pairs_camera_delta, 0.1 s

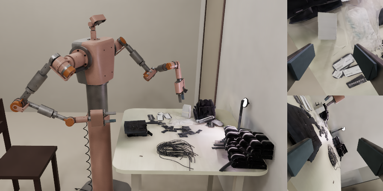R -205 149 1849, 98 -6 17, 7 -73 -68, 70. L 304 32 2141, 15 95 28, -41 32 -85, 63. Camera 917, 0 -94 -34

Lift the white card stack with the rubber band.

R: position x=+0 y=+0 z=+0 grip=+1 | L: position x=+8 y=+3 z=+1 rotation rx=-0.1 ry=+0.1 rz=+0.0 grip=+1
